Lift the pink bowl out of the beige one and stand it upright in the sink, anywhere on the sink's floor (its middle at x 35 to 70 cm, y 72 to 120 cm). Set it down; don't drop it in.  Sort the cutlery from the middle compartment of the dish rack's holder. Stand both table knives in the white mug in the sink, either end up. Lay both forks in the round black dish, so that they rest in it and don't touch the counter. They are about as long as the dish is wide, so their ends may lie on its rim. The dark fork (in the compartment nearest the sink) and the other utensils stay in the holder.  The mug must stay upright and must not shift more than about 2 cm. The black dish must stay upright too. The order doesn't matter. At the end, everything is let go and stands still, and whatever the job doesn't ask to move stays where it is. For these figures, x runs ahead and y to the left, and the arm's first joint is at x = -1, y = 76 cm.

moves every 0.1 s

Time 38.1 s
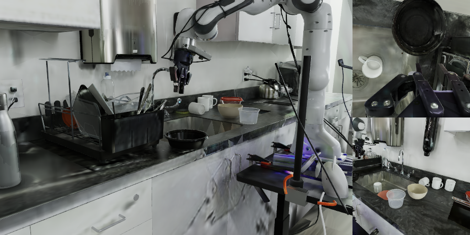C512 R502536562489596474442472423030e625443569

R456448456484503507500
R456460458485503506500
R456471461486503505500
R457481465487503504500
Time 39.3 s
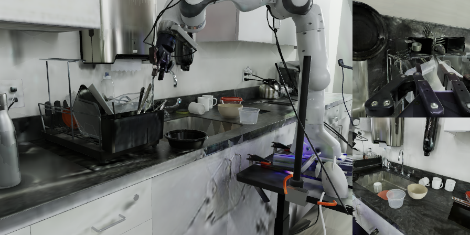C512 R482521536480587455443452434030e614447570

R473500490494503503500
R474501491495503503500
R475501492495503503500
R476501492495503503500
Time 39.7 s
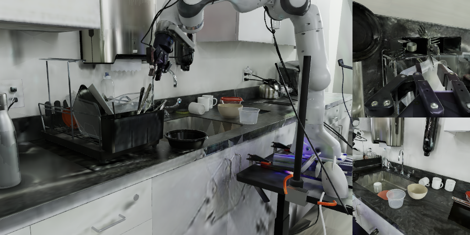C512 R480521534479586454443451435030e612448570

R477501493495502503500
R479500495495502503500
R480500497495502503500
R481500498496502503500
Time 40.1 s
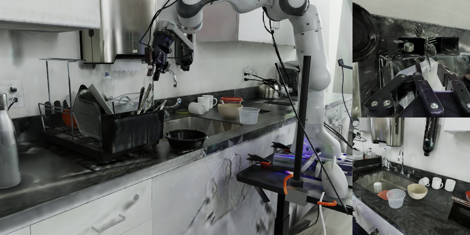C512 R478521532478585453443450435030e611448570

R482500499496502503500
R483500499496502503500
R483501500496502503500
R486502500497502502500
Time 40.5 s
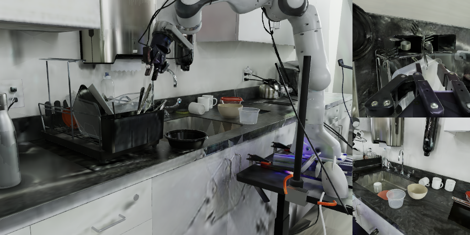C512 R476521532476584451442448438030e610449570

R490502500
R495501500
R498499500
R501498500
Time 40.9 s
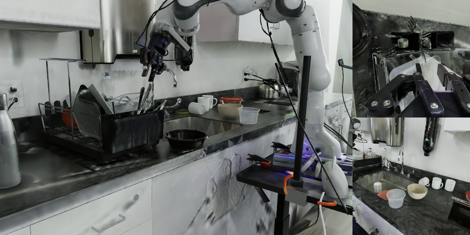C512 R474522532475583450442446439030e608450571

R502498500
R503499500
R503500500
R503500501
R503500501
R503500501
R503500501
R503500501
R503500501
R503500501
R503500501
R503500501
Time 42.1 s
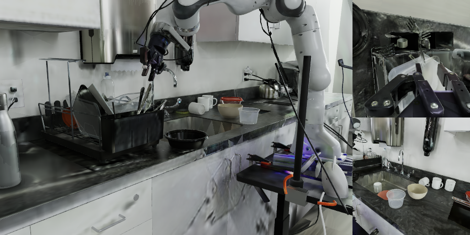C512 R473521532475583450443446439030e608450571

R502500501
hold
hold
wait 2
R495513494
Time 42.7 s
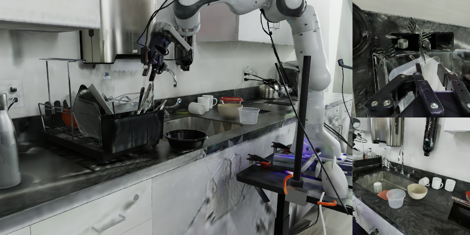C512 R474521532475583450442446438030e608449571

R491525486
R490526485
R485530482
R482531482
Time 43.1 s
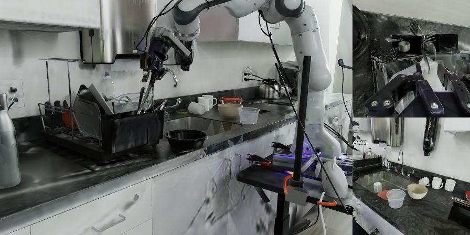C512 R474528529476583450442447438030e607451570

R481529485
R481526486
R483520489
R484514491
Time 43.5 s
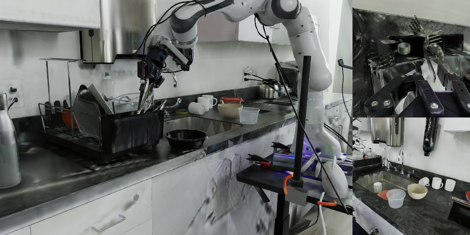C512 R472535526476583450442447439030e603453570

R487504495
R490497499
R490496499501499501470
R491497499501499501470
